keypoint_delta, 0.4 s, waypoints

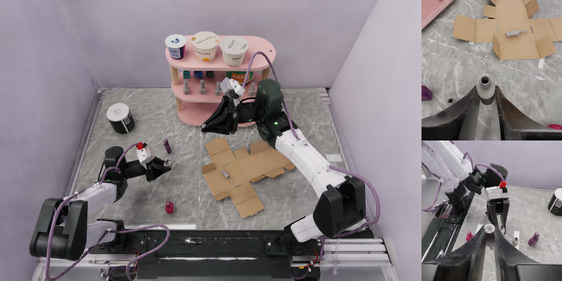R -19 601 440, -99 0 -17, -17 2 99, 13. L -164 849 441, 92 17 36, 37 -3 -93, 19. Camera 966, 0 84 54, 100 0 0

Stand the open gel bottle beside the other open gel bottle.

R500498501497501512501500487 L495579492490502529502501493
